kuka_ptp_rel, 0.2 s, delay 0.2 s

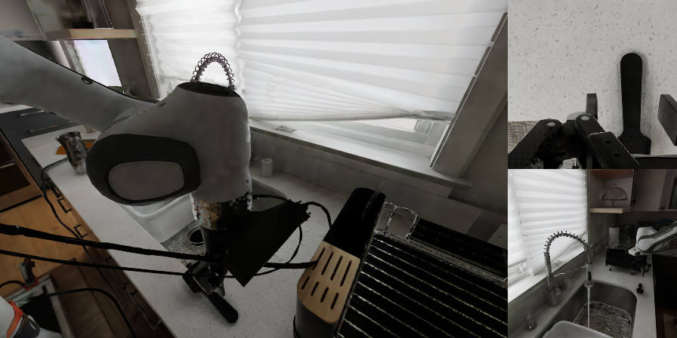R joints -10 -13 -30 -138 -9 127 -123, 350 -304 91, -3 -2 -100, -100 1 3, 47. Camera 206 -496 479, 64 56 -52, 65 -76 -2

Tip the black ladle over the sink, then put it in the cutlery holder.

PTP_REL {A1 -0.48, A2 -0.42, A3 0.03, A4 -0.76, A5 -1.40, A6 0.50, A7 -0.01}
GRIP(46.4)
